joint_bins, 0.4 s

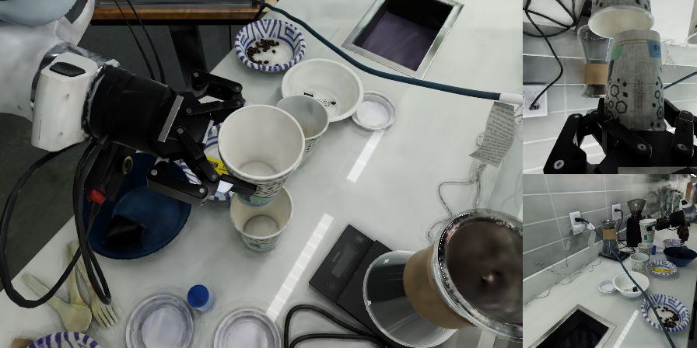R joints -21 44 33 -81 63 124 -113, 775 243 222, 22 94 -27, -97 23 0, 82. Camera 959 240 540, -46 1 -89, 1 100 0

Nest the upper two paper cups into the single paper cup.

131 135 126 139 124 125 132 238
